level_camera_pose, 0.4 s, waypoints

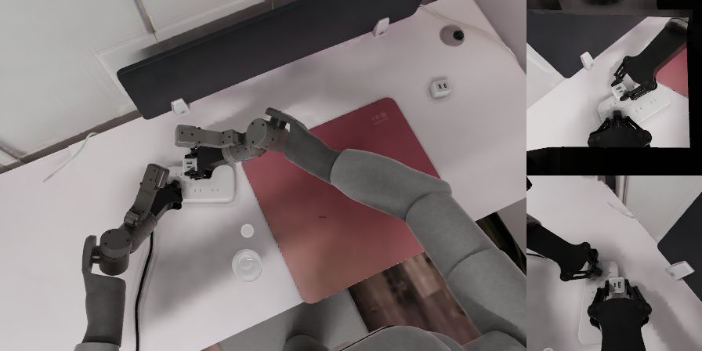R -179 987 324, -75 67 -2, -3 -1 100, 35. L -211 997 280, 31 62 72, 92 0 -40, 0. Camera 1038, 0 96 29, 100 0 0
R455747331425567498497499600035 L447749320531562572592500460000

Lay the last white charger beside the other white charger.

R455737331425566498497499600000 L447750320531562572592500460000
